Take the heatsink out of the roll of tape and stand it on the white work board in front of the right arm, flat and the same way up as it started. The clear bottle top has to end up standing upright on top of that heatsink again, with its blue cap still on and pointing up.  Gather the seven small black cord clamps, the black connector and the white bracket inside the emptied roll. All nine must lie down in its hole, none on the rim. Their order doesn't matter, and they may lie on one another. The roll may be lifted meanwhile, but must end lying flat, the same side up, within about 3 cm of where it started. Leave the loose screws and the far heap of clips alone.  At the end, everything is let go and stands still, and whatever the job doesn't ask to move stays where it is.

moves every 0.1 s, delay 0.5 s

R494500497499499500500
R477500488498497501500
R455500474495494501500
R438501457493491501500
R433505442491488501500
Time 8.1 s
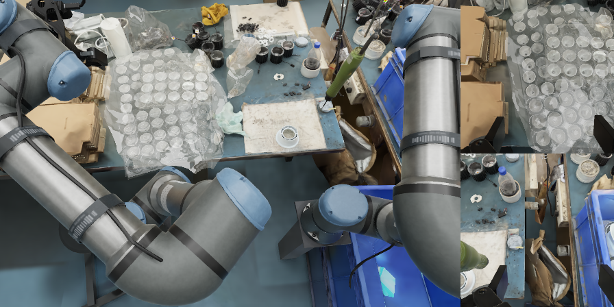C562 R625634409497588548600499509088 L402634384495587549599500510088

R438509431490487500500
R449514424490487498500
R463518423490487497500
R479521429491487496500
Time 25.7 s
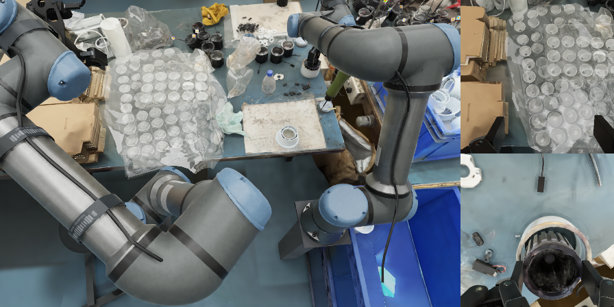C562 R588723484500600500557500582059 L402634384495587549599500510088

R500480500
R500486501
R500492501
R500497501
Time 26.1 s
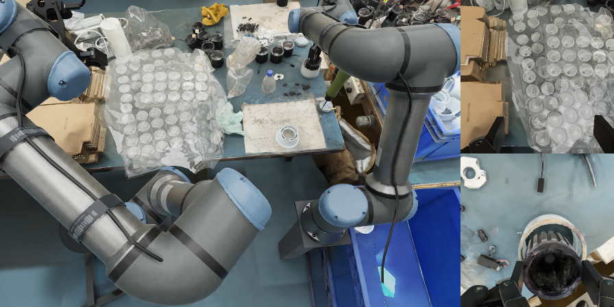C562 R588719484500600500557500582059 L402634384495587549599500510088

R500498500
R500498500
R500498500
hold
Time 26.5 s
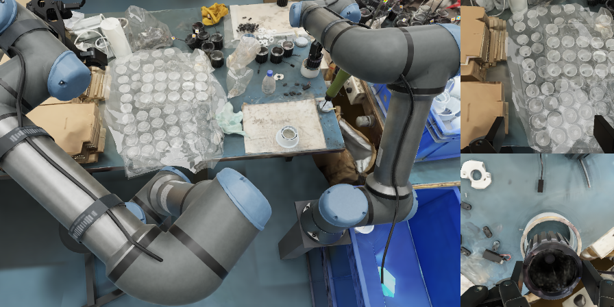C562 R588714484500600500557500582059 L402634384495587549599500510088

hold
hold
hold
R495500496
R483499485
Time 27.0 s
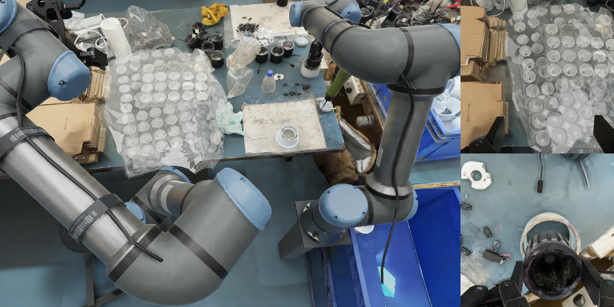C562 R588713484500600500557500582059 L402634384495587549599500510088

R465499468
R451500450
R444502434
R445504423
R450508415
R458512412
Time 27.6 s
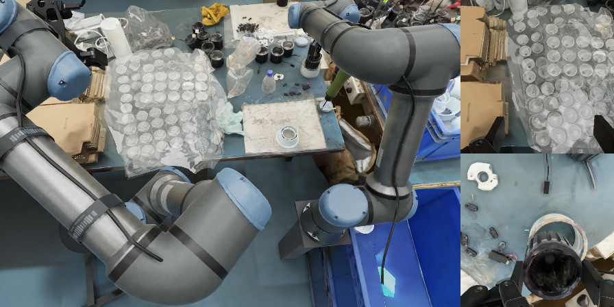C562 R584713480500600500557500582059 L402634384495587549599500510088

R468514415
R479514426
R487513442
R493509464
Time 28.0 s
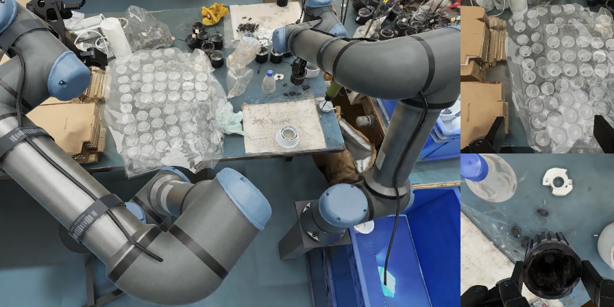C562 R565714455500600500557500582059 L402634384495587549599500510088

R497504485
R499501497
hold
hold
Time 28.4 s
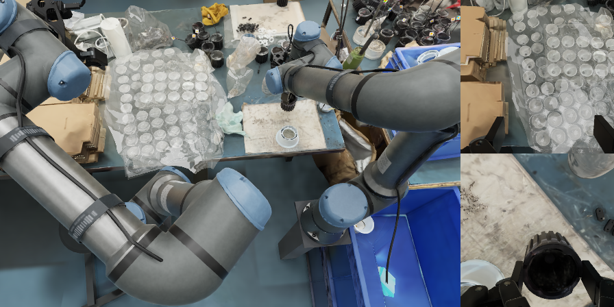C562 R555719425500600500557500582059 L402634384495587549599500510088

hold
R500506499
R500511499
R500514499
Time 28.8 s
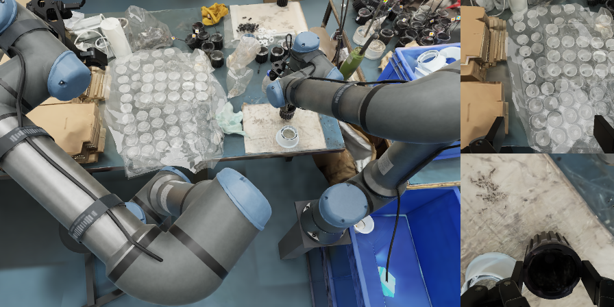C562 R554721419500600500557500582059 L402634384495587549599500510088

R500512500
R500509500
R500506500
R500505500
R500504500
R500504500
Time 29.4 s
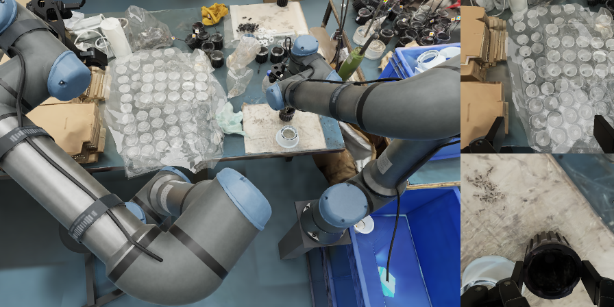C562 R554724419500600500557500582059 L402634384495587549599500510088

R501502500500500500514
R501501500500500500513
R500500499500500500513
R500500500
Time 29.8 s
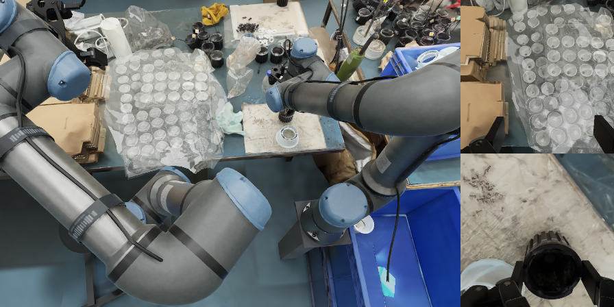C562 R554726419500600500557500582059 L402634384495587549599500510088

hold
hold
hold
hold
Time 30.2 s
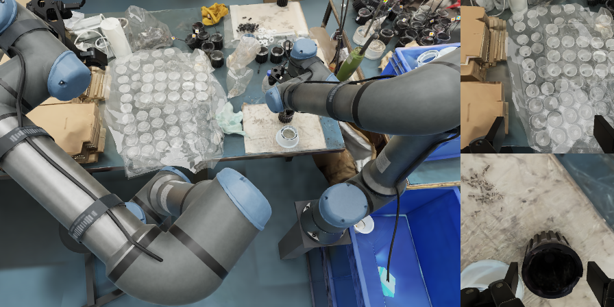C562 R554727419500600500557500582071 L402634384495587549599500510088

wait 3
R500494499
R500488499
R500483500
R500483501
R500483500
R500489500
R500495500
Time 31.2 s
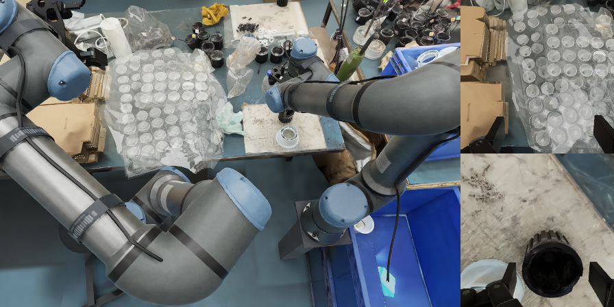C562 R554726419500600500557500582072 L402634384495587549599500510088

hold
hold
hold
R497498505
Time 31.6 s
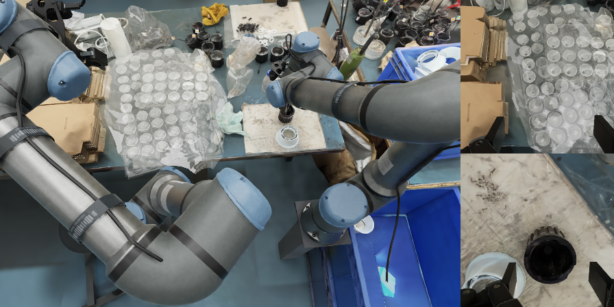C562 R554719419500600500557500582072 L402634384495587549599500510088

R490492521
R481486541
R475481559
R472480567
R472480569
R475484562
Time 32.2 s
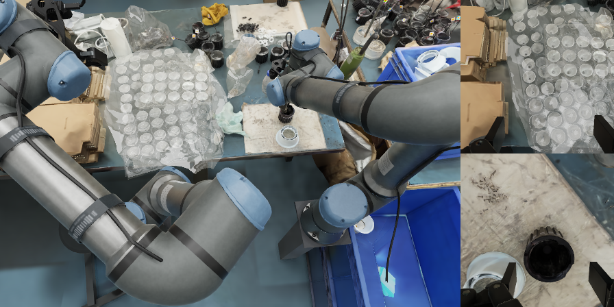C562 R553719420500600501557500582072 L402634384495587549599500510088

R481488550
R488494532
R495498514
R499501503
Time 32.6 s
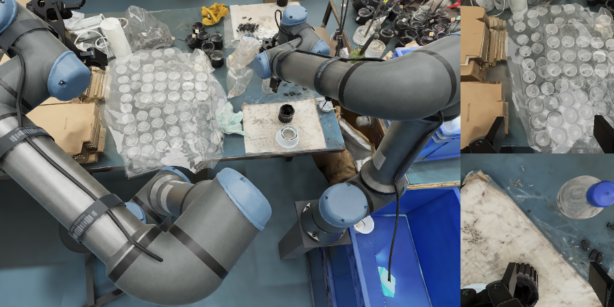C562 R544711441499600501557500582072 L402634384495587549599500510088

hold
hold
hold
hold
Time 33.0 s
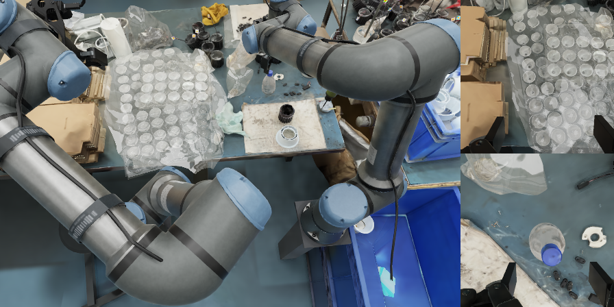C562 R537707458500600501557500582072 L402634384495587549599500510088

R500505500499500500476
R500509500499500500476
R500513500500500500471
R500514500501500500486
R500514500500500500494
R500513500
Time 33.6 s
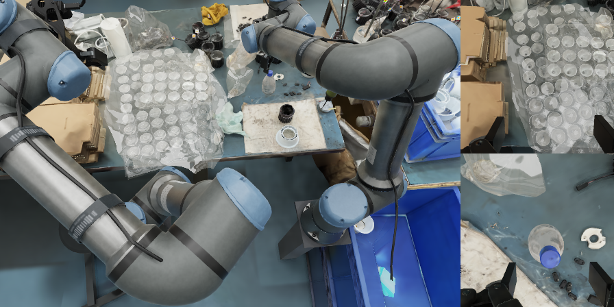C562 R537707458500600500557500582072 L402634384495587549599500510088

R500512500
R500510500
R500506500500500499478
R500503499500500499478
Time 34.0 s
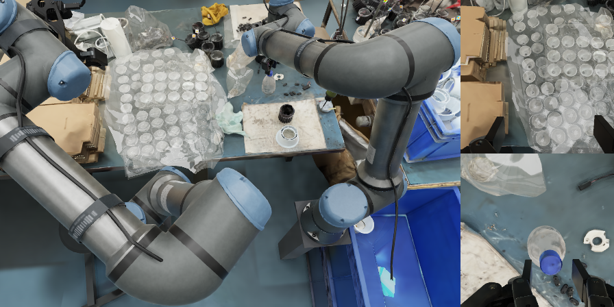C562 R537712459499600500557500582042 L402634384495587549599500510088

R500501499500500500479
R499500499500500500494
R500500500
hold
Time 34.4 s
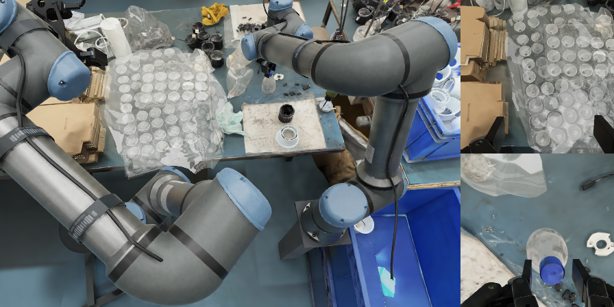C562 R537715459500600500557500582042 L402634384495587549599500510088

hold
hold
hold
hold
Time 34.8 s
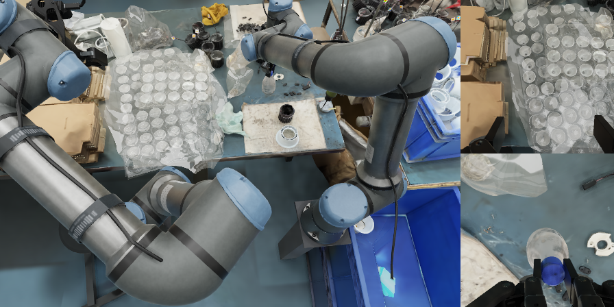C562 R537716459500600500557500582024 L402634384495587549599500510088

hold
R500494500
R500488500
R500483500
R499482501
R499482501
R499487501
R500493500
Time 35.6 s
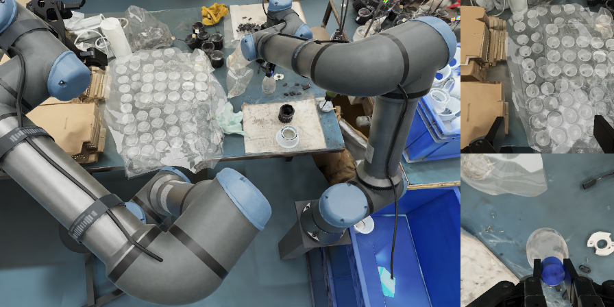C562 R537715458500600499557500582024 L402634384495587549599500510088

hold
hold
hold
hold
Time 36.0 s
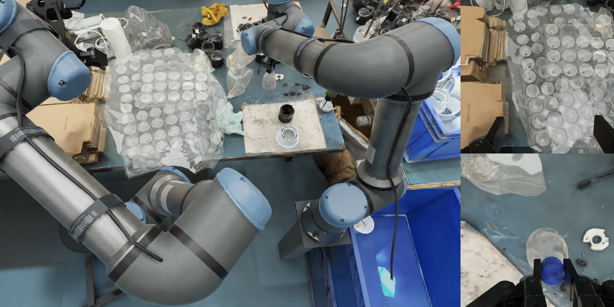C562 R537710458500600499557500582024 L402634384495587549599500510088

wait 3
R502496492
R510485470
R521473442
R530468421
R533474416
R531483425
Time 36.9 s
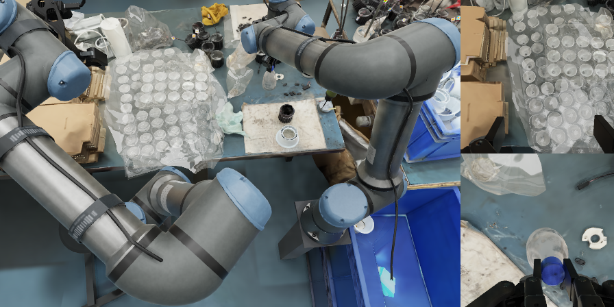C562 R537708458500600500557500582024 L402634384495587549599500510088

R521492449
R510497476
R502500494
hold
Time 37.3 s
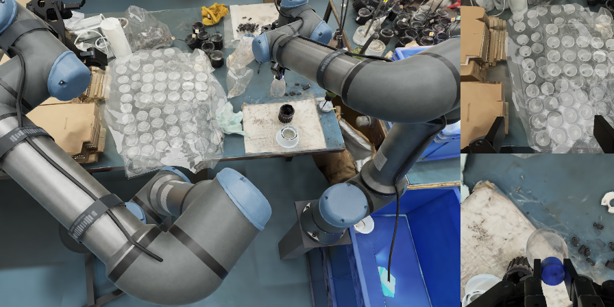C562 R546699437500600500557500582024 L402634384495587549599500510088

hold
hold
R500506500
R500512500
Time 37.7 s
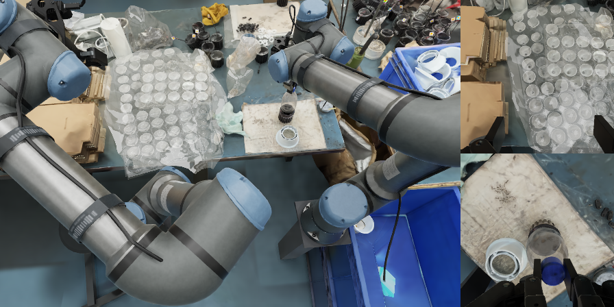C562 R553696420500600500557500582024 L402634384495587549599500510088

R500514500
R500510500
R500507500
R499505501
R500503500
R500502500500500500518
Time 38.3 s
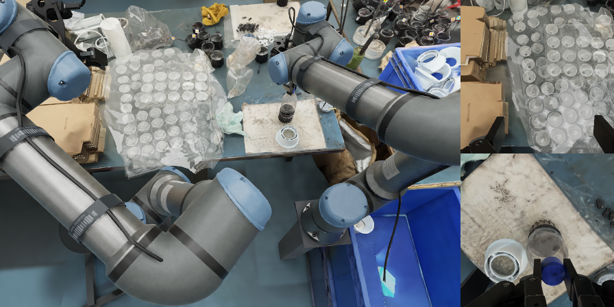C562 R553699420500600500557500582024 L402634384495587549599500510088

R500501500500500500518
R499500501500500500518
R499500501500500500507
hold
